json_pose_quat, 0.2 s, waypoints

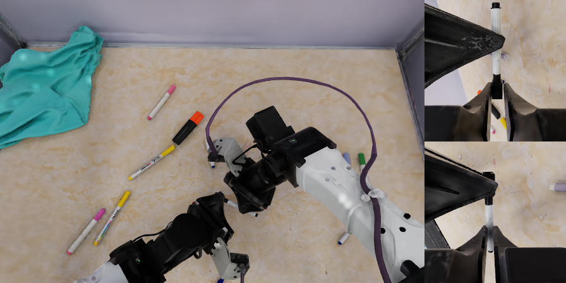R 269 -79 80, -19 54 -82, 82 -37 -44, 8. L 278 -28 79, 49 -69 -54, -53 26 -81, 13. Camera 163 -17 747, 36 1 -93, 1 -100 -1
{"right": {"position": [0.269, -0.079, 0.080], "rotation": [0.296, -0.827, -0.475, -0.054], "gripper": 0.008}, "left": {"position": [0.278, -0.028, 0.079], "rotation": [0.080, -0.380, 0.790, -0.473], "gripper": 0.013}}

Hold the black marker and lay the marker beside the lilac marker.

{"right": {"position": [0.270, -0.080, 0.081], "rotation": [0.289, -0.828, -0.478, -0.048], "gripper": 0.000}, "left": {"position": [0.281, -0.020, 0.079], "rotation": [0.089, -0.387, 0.791, -0.466], "gripper": 0.000}}
